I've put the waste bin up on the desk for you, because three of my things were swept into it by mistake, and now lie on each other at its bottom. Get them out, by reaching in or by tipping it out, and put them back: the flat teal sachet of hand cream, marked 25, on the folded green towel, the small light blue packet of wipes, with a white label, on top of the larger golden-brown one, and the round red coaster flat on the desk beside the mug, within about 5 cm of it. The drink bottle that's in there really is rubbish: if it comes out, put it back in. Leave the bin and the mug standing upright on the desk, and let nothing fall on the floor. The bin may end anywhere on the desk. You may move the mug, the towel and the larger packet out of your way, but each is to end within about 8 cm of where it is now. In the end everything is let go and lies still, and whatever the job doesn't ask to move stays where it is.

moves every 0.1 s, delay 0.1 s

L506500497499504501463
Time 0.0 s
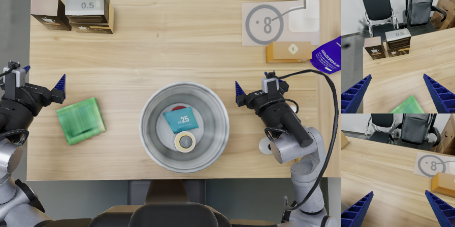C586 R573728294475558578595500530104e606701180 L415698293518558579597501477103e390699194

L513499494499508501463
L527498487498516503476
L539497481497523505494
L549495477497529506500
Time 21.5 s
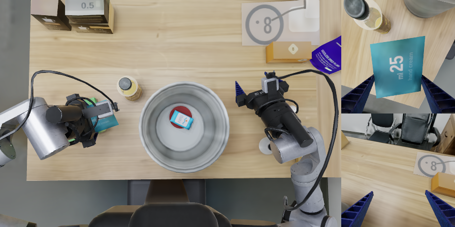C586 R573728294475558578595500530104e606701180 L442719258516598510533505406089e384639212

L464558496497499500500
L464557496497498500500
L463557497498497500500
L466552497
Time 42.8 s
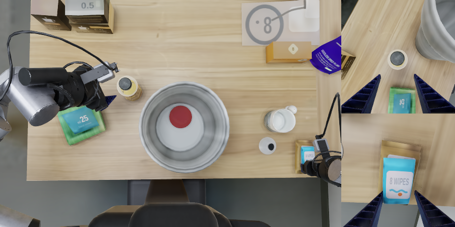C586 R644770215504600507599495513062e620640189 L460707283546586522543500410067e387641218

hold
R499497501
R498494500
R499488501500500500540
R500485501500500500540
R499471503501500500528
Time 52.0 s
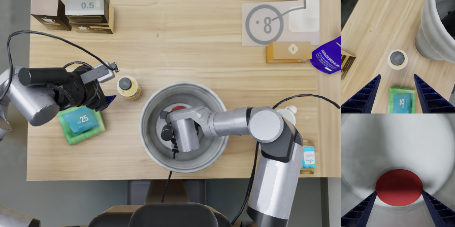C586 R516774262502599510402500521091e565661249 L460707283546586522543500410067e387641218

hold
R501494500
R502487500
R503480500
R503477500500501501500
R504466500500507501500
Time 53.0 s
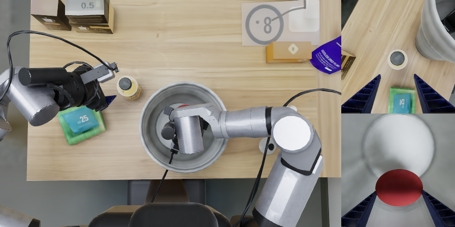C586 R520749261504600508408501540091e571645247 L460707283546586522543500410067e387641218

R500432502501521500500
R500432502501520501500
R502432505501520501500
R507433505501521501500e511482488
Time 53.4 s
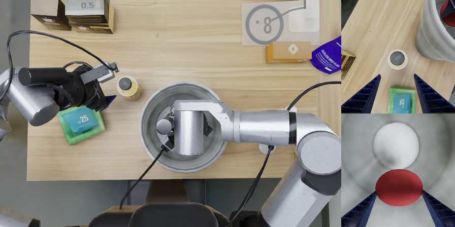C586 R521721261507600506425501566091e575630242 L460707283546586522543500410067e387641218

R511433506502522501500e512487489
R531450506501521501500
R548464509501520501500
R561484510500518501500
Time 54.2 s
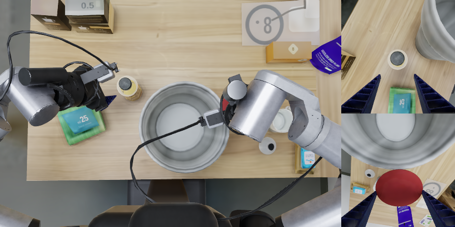C586 R557695267508600504467499594091e598626224 L460707283546586522543500410067e387641218

R564519507499517500500
R553536505499515500500
R543549504499513500500
R528561500499511500500
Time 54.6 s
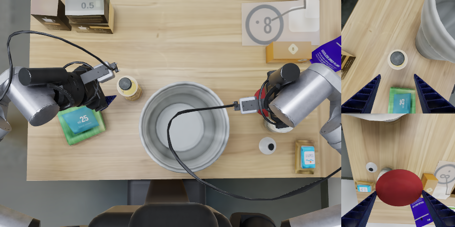C586 R581705271508600502488499599091e608631216 L460707283546586522543500410067e387641218

R517566499499510500500
R509568497498508500500
R507569497498508500500
R506569497499507500500
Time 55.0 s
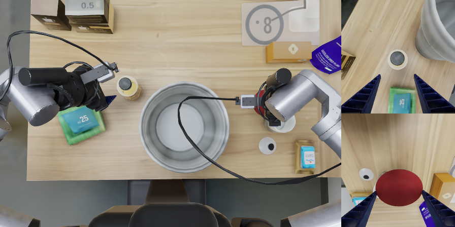C586 R587732272508600501501499600091e609638218 L460707283546586522543500410067e387641218

R506568496499506500500
R505562496499504500500
R504556496
R502545497e495529509
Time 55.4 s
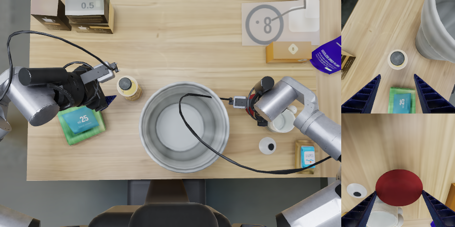C586 R588758272508600501508499600091e606649225 L460707283546586522543500410067e387641218

R502537497e496527506
R501524498
R501515498
R501507500
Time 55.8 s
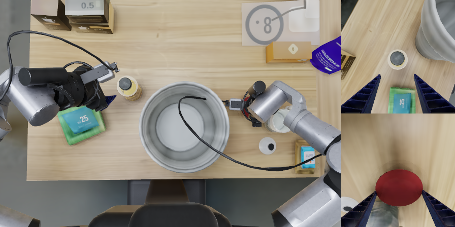C586 R589771271508600500508499600091e605657227 L460707283546586522543500410067e387641218

R501504499
R501502499
R500502498
R501501498
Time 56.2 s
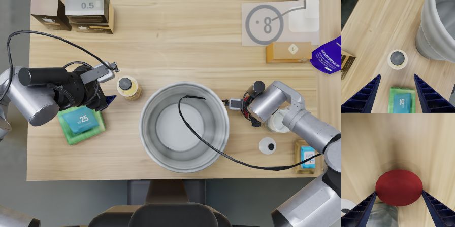C586 R589772271508600500508499600091e604658228 L460707283546586522543500410066e387641218

R501501498
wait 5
R500503500
R500506500
R500506500
R500506501
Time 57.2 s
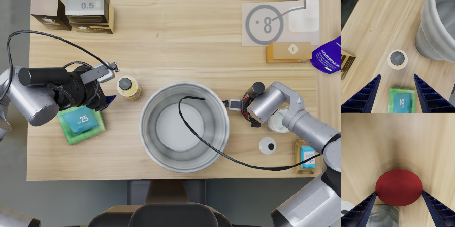C586 R589773271508600500508499600091e604659228 L460707283546586522543500410067e387641218

R500506501
R500505500
R500504500
R500504501
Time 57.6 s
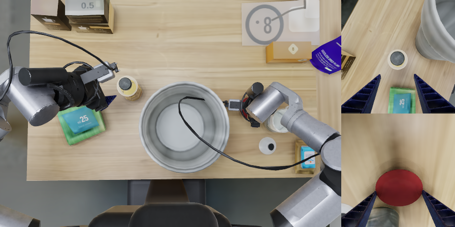C586 R589775271508600500508499600091e604660228 L460707283546586522543500410067e387641218

R500504501
R500504501
R500504500
R500504500
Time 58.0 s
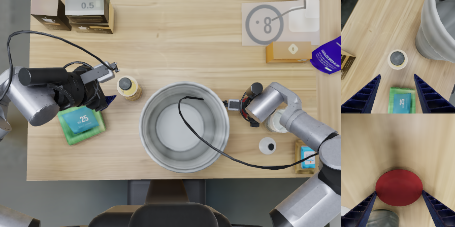C586 R589777271508600500508499600091e603661229 L460707283546586522543500410066e387641218

R500504500
R500504501
R500500500
hold
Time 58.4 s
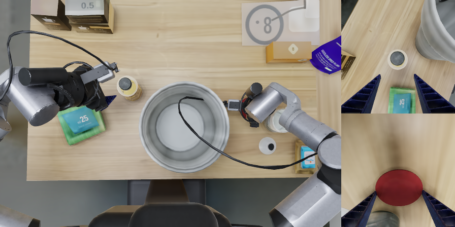C586 R589778271508600500509500600091e603662229 L460707283546586522543500410066e387641218

hold
hold
R500499500500500500514
R500498500500500500514
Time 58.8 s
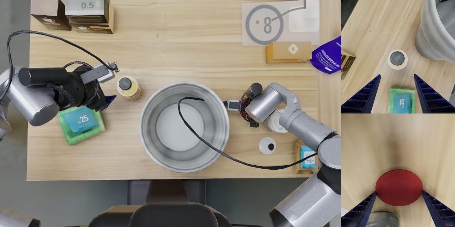C586 R589777271508600500508499600092e603662229 L460707283546586522543500410066e387641218

R500499500500500500509
hold
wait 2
R500491501 L503505502
R500484501 L506511503
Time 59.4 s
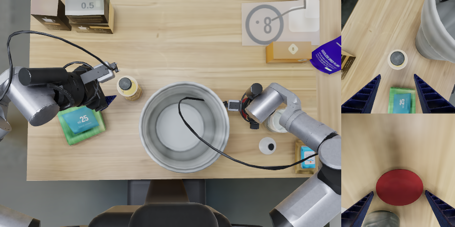C586 R589777270508600500508500600103e604661228 L460707283546586522543500410066e388642219

R500466504 L511524505
R500452505 L516533507
R502445511 L516533506
R503445512 L513528506
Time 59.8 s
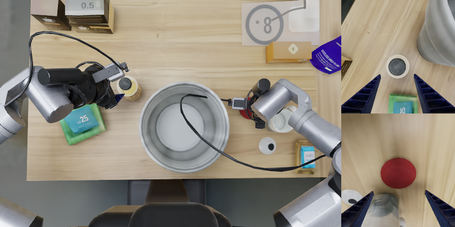C586 R590762271508600499509500600103e606653225 L466717285546586522543500410066e390645224

R504450513 L508519505
R503454512 L505513502
R502474507 L501506502500499500460
R501491505 L500503500500500500460
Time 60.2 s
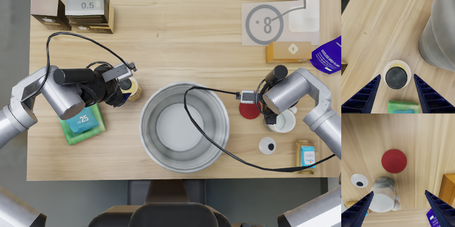C586 R592743275508600499508500600103e608645222 L469723287546586522543500410060e393649227

L499501500500500500470
L499501500500500500483
L499501500500500500483
L499501500500500500483
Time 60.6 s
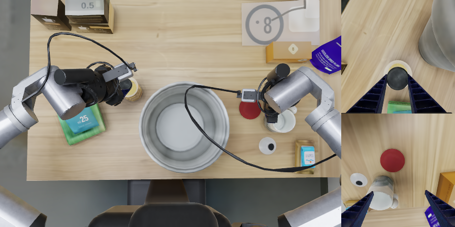C586 R592742276508600500508499600103e608644222 L469724287546586522543500410040e393649227

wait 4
L499493500
L499487500
L501467501
L503451503
L503437505
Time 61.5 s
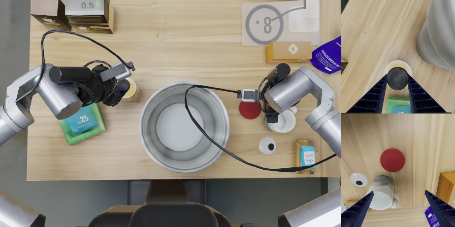C586 R592742276508600500508500600103e608644222 L468716286546586521543499410040e393646226

L502432504
L503429504
L504429502
L506429501502501499490
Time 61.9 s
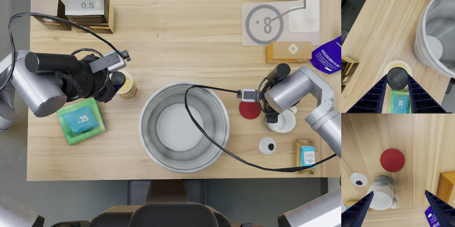C586 R592742276508600500508499600103e608644222 L468691286546587521543499410040e395637226

L508429500502502499490
L508430499502503499490
L508430498501503499490
L518435491501504498490
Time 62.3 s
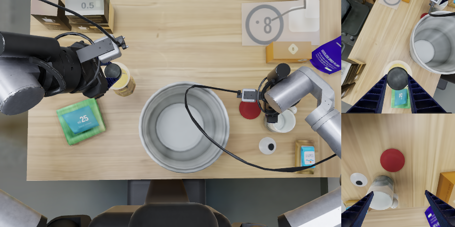C586 R592742276508600500508499600103e608644222 L470664285546587520540499408040e402628228

L528439483502505498490
L541458472501510499490
L550476465501515499490
L554491461501516500490
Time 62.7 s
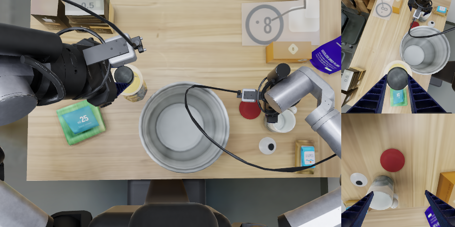C586 R592742276508600500508499600103e608644222 L483644277549586515530499405040e414620231

L554495460501514500490
L553505461501515500490
L550514462501515499490
L536536472500510499490
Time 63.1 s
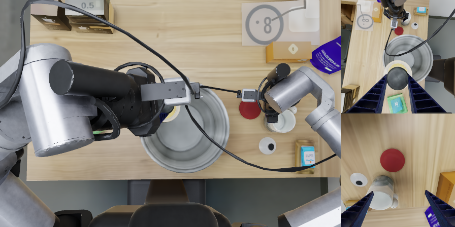C586 R592742276508600500508499600103e608644222 L504645261551586505509500400040e422619234

L523553481500506500490e496528516
L512563489500504501490e492534517
L511562488500506500490
L508564491500504500490
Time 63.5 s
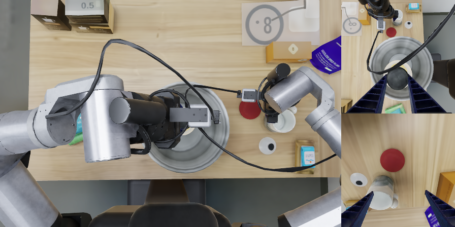C586 R592742276508600500508499600103e608644222 L514667254552586500500500400040e421628240

L506565493
L504565493
L503564494
L502559494
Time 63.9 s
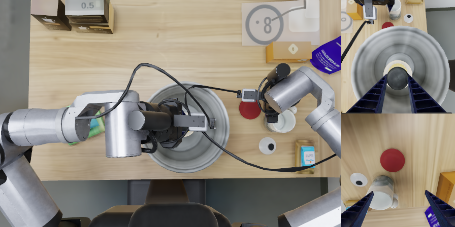C586 R592742276508600500508499600103e608644222 L516694253552586500499501400040e418640243

L502552495
L503541496
L502533496
L502520497
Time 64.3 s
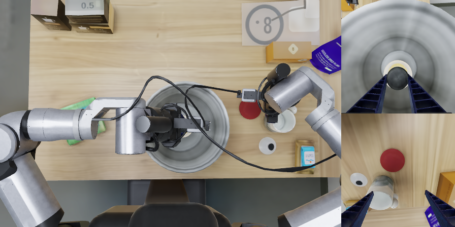C586 R592742276508600500508499600103e608644222 L516714252551586499498500400040e418649244

L502512497
L503504499
hold
L501498500
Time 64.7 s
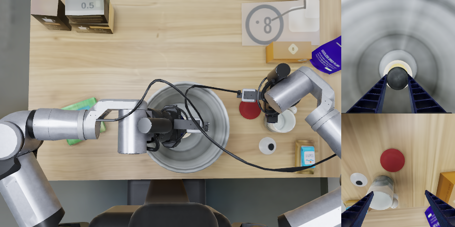C586 R592742276508600500508499600103e608644222 L516719251551586499498500400040e418652245

L501498500
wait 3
L501501500
L501504500
L500506500
L499507499
L499506499
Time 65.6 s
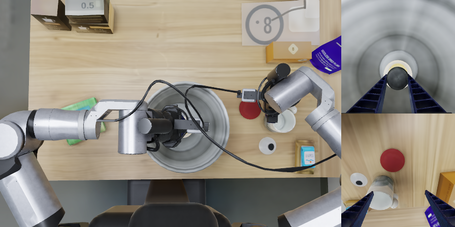C586 R592742276508600500508499600103e608644222 L517720252552586499498500400040e418653245

L499506499
L500506499
L500506499
L499505499
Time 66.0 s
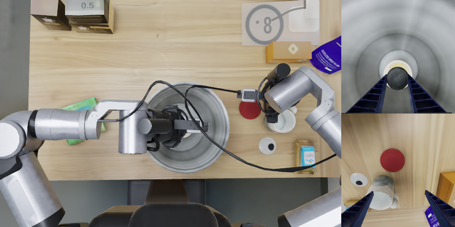C586 R592742276508600500508499600103e608644222 L517721251552586499498500400040e418653245

L499506499
L500500500
L500500500500500500490
hold
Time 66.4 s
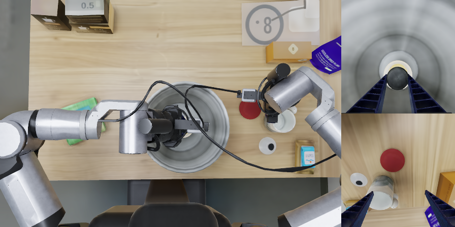C586 R592742276508600500508499600103e608644222 L518721252552585499498500400040e418654245

hold
L499501500500500500527
L499501500500500500527
L499501500500500500520
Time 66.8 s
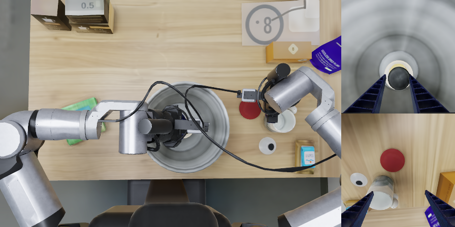C586 R592742276508600500508499600103e608644222 L518721251552585499498501400054e418654245

hold
hold
hold
hold
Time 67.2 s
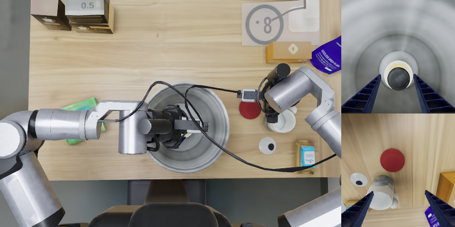C586 R592742276508600500508499600103e608644222 L517721252552585499498501400065e418654245

hold
hold
hold
hold
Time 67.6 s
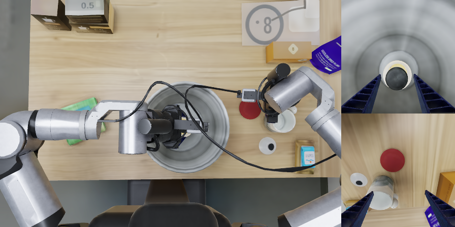C586 R592742276508600500508499600103e608644222 L517721252552585499498501400065e418654245

hold
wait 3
L497495500
L494490500
L487475500
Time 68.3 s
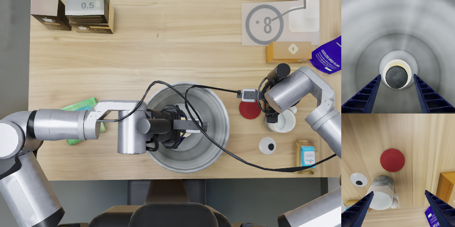C586 R592742276508600500508499600103e608644222 L516721251552585499498500400065e417653244

L481464500
L477452503
L474446503
L466451507501498500538
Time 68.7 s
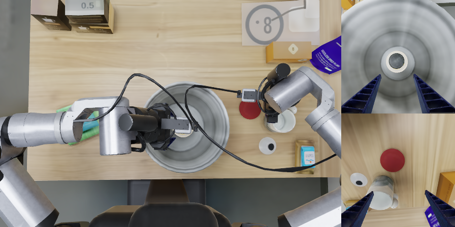C586 R592742276508600500508499600103e608644222 L507706251552585498498500400065e409646239

L458459509501495500538
L449474510500492500524
L445485510500491500506
L449494507500491500500
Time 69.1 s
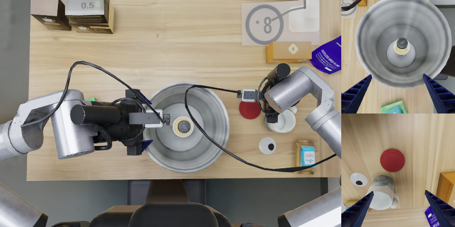C586 R592742276508600500508499600103e608644222 L488691255552586503505500400102e396639228

L456494507500492500500
L465495505499494500500
L472496505499495500500
L482497503500496500500
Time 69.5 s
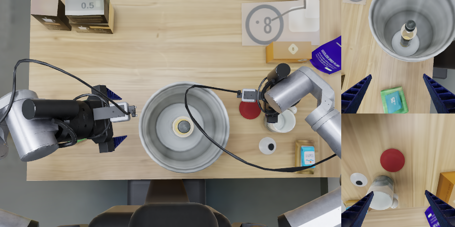C586 R592742276508600500508499600103e608644222 L471690258551586508515500401102e386637215

L489497502
L496498500
hold
hold
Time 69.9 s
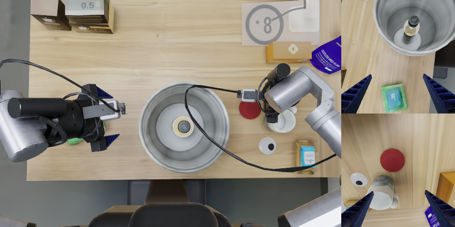C586 R592742276508600500508499600103e608644222 L467689259550586510518500402102e384637211

hold
hold
hold
hold
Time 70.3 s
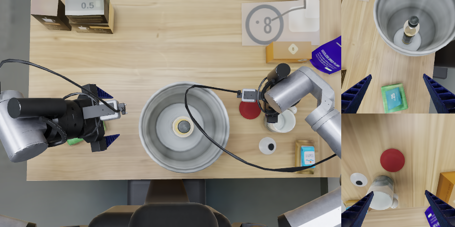C586 R592742276508600500508499600103e608644222 L467689259551586510518500402102e384637211

hold
hold
hold
hold
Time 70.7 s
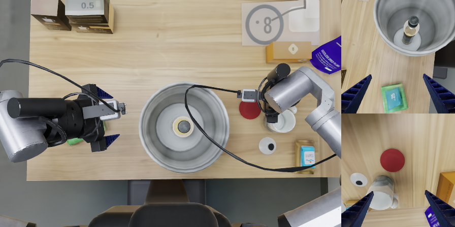C586 R592742276508600500508499600103e608644222 L467689259551586510518500402102e384637211

hold
hold
hold
hold
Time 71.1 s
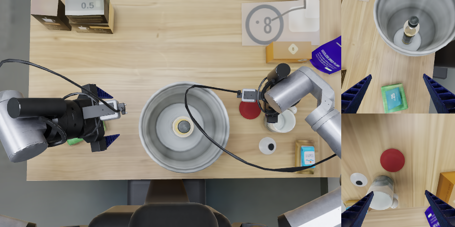C586 R592742276508600500508499600103e608644222 L467689259551586510518500402102e384637211

done
